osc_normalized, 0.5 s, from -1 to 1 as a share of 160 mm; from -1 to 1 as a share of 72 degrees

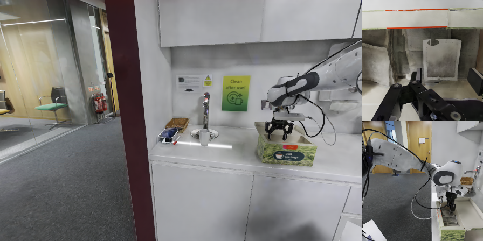R 524 -345 113, 0 0 -100, 75 66 0, 72. Camera 143 636 535, 75 -58 -31, -62 -78 -2

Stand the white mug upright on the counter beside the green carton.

[0.629, 0.411, 0.139, -0.066, -0.117, 0.171, -0.64]
